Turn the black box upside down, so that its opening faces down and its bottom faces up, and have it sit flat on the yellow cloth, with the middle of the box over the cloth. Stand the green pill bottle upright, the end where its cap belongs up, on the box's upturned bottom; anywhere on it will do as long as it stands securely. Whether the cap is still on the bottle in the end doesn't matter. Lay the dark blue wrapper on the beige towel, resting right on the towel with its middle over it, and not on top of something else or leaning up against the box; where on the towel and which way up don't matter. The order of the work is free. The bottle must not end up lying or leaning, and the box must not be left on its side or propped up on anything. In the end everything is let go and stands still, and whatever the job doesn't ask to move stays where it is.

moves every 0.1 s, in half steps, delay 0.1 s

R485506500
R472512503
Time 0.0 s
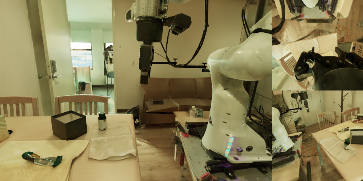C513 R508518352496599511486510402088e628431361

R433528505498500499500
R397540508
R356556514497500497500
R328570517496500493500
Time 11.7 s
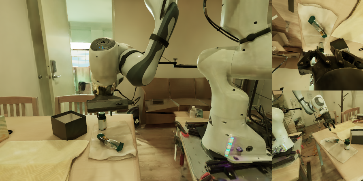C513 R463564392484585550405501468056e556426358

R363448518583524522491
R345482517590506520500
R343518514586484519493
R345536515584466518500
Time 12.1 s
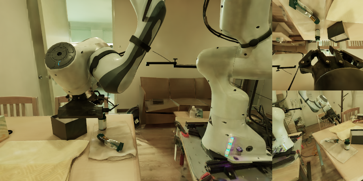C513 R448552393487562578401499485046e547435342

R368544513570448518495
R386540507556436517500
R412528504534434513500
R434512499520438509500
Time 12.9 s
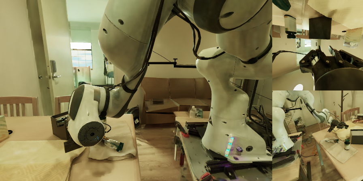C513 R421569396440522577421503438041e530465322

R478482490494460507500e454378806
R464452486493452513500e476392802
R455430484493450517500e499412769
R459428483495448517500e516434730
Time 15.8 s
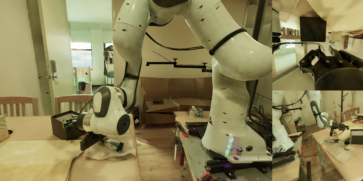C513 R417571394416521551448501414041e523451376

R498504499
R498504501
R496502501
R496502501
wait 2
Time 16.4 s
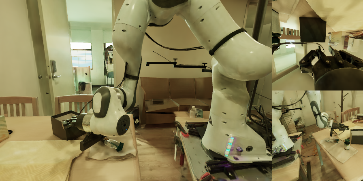C513 R417571394416521551448501414041e523451376

R493502504496500499500
R484502506495500497500
R467508514490500491500
R453514523488500484500e500514556
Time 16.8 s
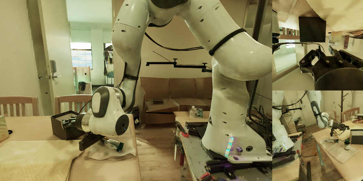C513 R415571394416521551448500414041e523452377

R445522529486500482500e496524569
R441528534486500482500
R454534527490500485500
R467536516492500490500
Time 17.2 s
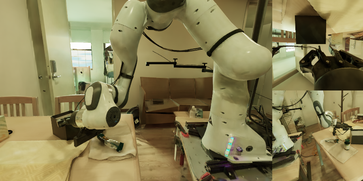C513 R409573398418529550448499415041e522453382

R479532501496500493500e492532547
R487526493495498495500e496528547
R493514496
R498510499
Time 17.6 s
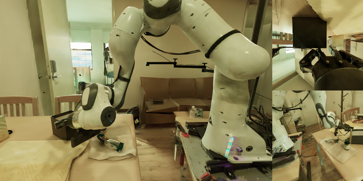C513 R405577400419532549448499415041e521458387

R502510499
R502510499
R503510497497500495460
R503508497499500496460
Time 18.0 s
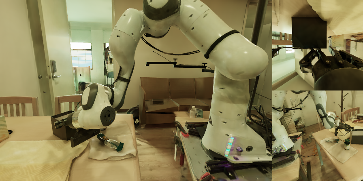C513 R404577400419532549448498415040e521458389

R503508497499500498462
R503508497499500498471
R503508497499500498480
R503508497499500498490
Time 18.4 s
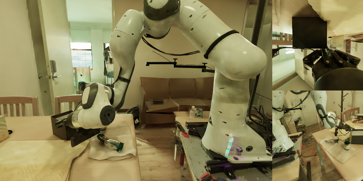C513 R404577400419533549448499415007e521459390

R502508499
R504508499
R504508499
R504508499
R504508499
R504508499
R504508499
R504508499
R504508499
R504508499
R504508499
R504508499
R504508499
R504508499
R504508499
R504492499
R504478499
R504452499508498494498
R504426499515496490498e533450494
R504418501537494479498e532444480
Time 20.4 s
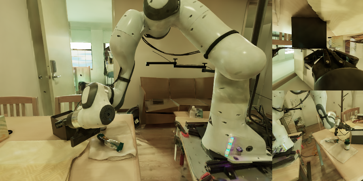C513 R404577399419534548449500414002e521459390

R507412506556490469498
R511434505576486456498
R515454500588484449498
R520472487596482443498
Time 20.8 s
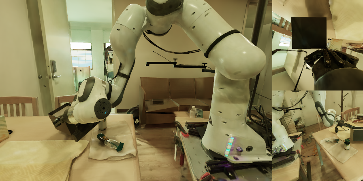C513 R404571399422536552458532415002e523455388

R518478480601482440498
R519478466601482438498
R519480458602482436498
R522482450598482433498
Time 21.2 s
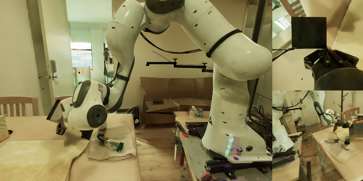C513 R406574393427535559487578438002e520456380

R521484445597484430498
R520482441596486428498
R518480439594486428498
R516480438592486425498
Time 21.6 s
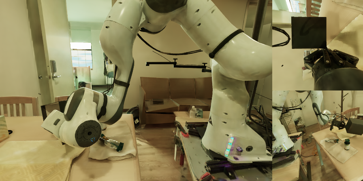C513 R411577382433533566527594481002e518458370

R514480438591486423498
R513480443587488420498
R510480445585488419498
R508480455582490418498
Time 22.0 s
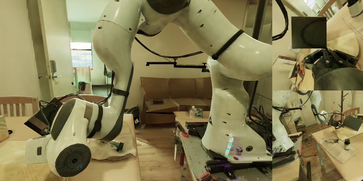C513 R415579371439530573565572524002e516462360

R504480460580490418498e497532425
R501486473569494425498e498534431
R497490481562496436498
R494496492545498456498
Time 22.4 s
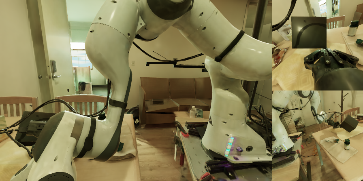C513 R418582364446528579584523549002e514468352

R490500499532500471498
R490494506521502489498
R490486508513504499498
R492480506507504504498
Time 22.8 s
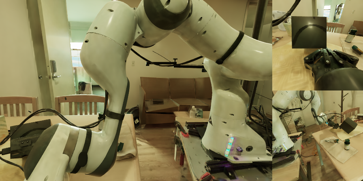C513 R418586362448526582584500554002e513473349

R494478507505504503498
R495476505505504505498
R495476505505504505498
R495476505505504505498
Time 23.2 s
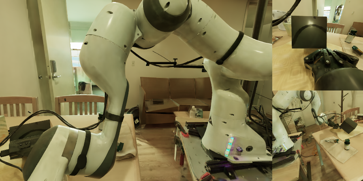C513 R417586362448525582584499554002e512474349

R495476505505504505498
R497478503503504505498
R498480501503504505498
R498482499
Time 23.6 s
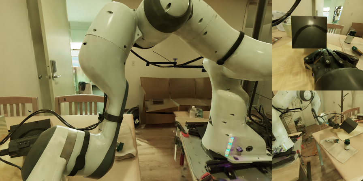C513 R417586363449524583585499552002e512475347

R498486499
R500490500
R502494501
R502496501
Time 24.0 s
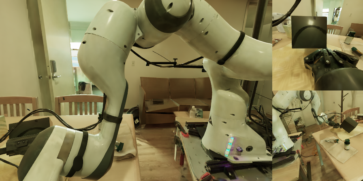C513 R417584363450522584586500552002e513475346

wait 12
R504504501
R504506501
R502514501
R502520501
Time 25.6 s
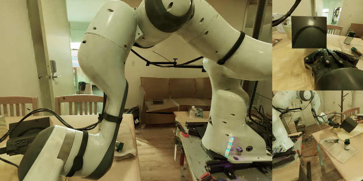C513 R417584363450522584586500551002e513475346

R500528500
R498534499
R498534499
R494534498
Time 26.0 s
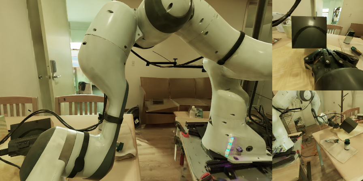C513 R418585363450522584586499551002e513475346

R492528498
R488522497
R488522497499498502514
R488522497499498502509
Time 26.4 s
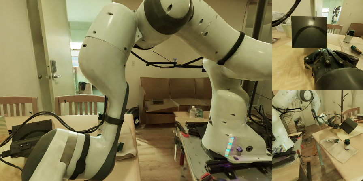C513 R418586363450523584586499551002e512476346

R489524495496498499507
R492528492493498496500
R496532484480498489500
R500536477471498484500
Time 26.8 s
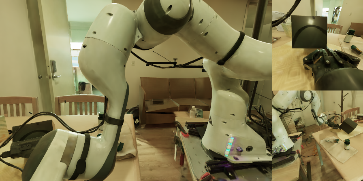C513 R418587363450523584586499551010e512476346

R505538472461500477500
R512532472458500472500
R518528470456500470500
R523526467456498470500
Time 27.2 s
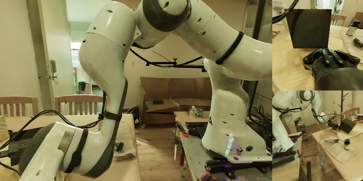C513 R419594358453541578586501551010e512474350

R531522461462498473500
R535516453467496477500
R543506441474496481500
R547494432478496482500
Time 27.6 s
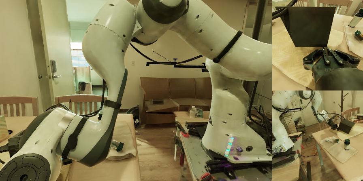C513 R422597352459559569586502550010e513469356

R548470428476496481500
R545450431472494480500
R534442451474494481500
R526440472477494484500
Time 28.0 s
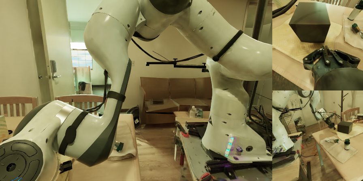C513 R429595341464569562587501550010e515464356

R517458490485496488500e525452523
R511478499490496491500
R508492500493496494500
R504500499495494495500
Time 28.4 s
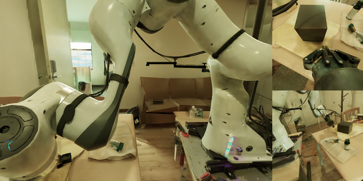C513 R431588338466574558587501550010e518458359

R502500501495494495500
R498498501495494497500
R497496503497496497500
R497494503
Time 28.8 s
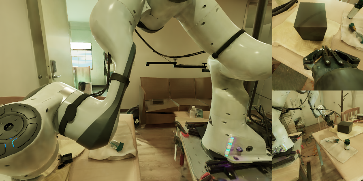C513 R432589338467576556586500551010e518458359

R499496502
hold
hold
hold
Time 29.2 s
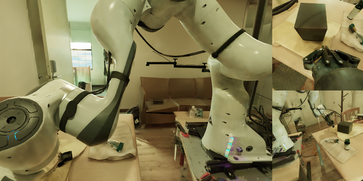C513 R431588338467576555585500552010e519457360

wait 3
R499486502496502501500
R501472504494504500500
R503440521486508498511
R508410539478512496511
R515392574472516497519
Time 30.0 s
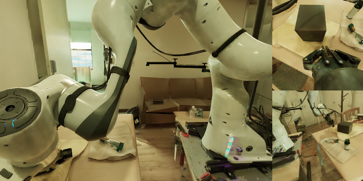C513 R431585339469579553587501549017e521453362

R524382606468518496510
R534402637466520495519
R542424656465520493511
R547454666465520493520
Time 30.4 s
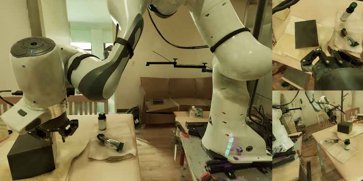C513 R432569354476588542592507539035e532442372

R549476666465520491512
R548490662467522491520
R544496656467522491512
R538498653468522489520
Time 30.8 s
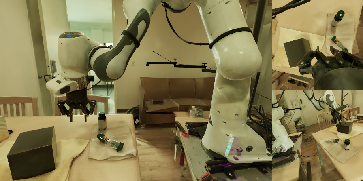C513 R439565383485595528596508525055e542435384

R532500651466520489514
R528502652466520489520
R522504653468520489514e511524575
R513510640470518488514e499534574
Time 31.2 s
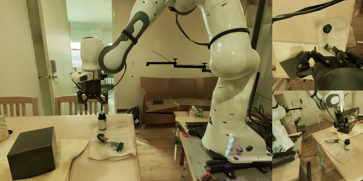C513 R446564409493599514599505511078e548434393

R504518627474514487506
R494522592480508491505
R489524565485504494500
R486522531489500495500
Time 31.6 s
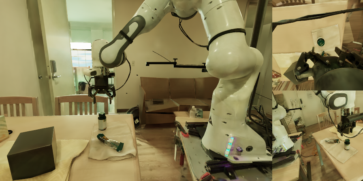C513 R450564428498600505600502502088e550436401

R485516510491498496500
R484510500493498496500
R485508496495498497500
R486508496
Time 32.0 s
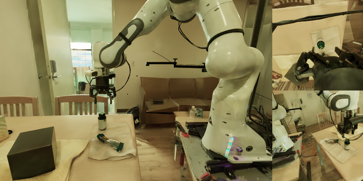C513 R450566432499600502600501501088e549439404

R486508496495498497500
R486508496
R488506497
R492504498
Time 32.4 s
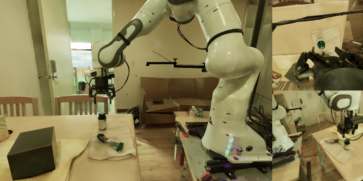C513 R450566432500600501600500501088e548440405

R496502499
hold
hold
R504496499
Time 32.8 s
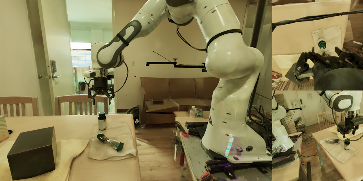C513 R448567432500600499600500502088e547441406

R504498499
R504498499
R504498499
R504498499
R504498499
R504498499
R504498499
R504498499
R504498499
R504498499
R504498499
R504498501
R503502497
R500508492
R499522489
R497536487
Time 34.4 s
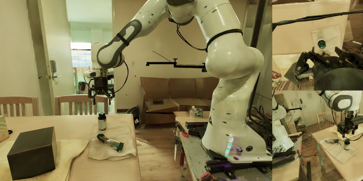C513 R449567431500600499600500502088e547441406

R494558492
R490578497
R486600505
R485614509
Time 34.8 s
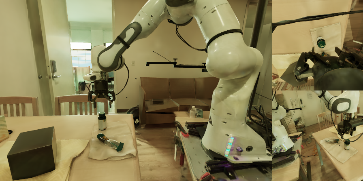C513 R450573428502600499600498503088e546442406

R483612510
R481604509
R479578511
R476556512503502503500
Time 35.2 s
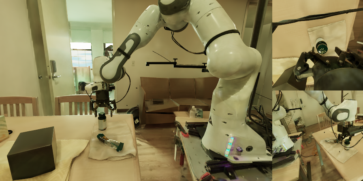C513 R451586428502600498600498503088e542448410

R474536514505502503500
R474524514505502503500
R476520514505502505500
R478520513503502505500
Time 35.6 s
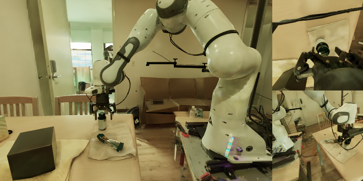C513 R451589428502600498600498503088e540450411

R480520513503502503460
R482520514503502503460
R483520510503502503460
R486516505501502502460
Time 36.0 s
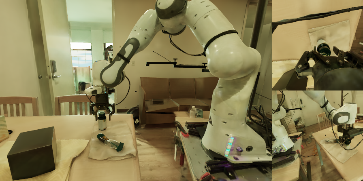C513 R450590429501600500600499503071e539451411

R491510502500502500460
R496502501500500500460
R499498502500500500460
R502498501500500500460
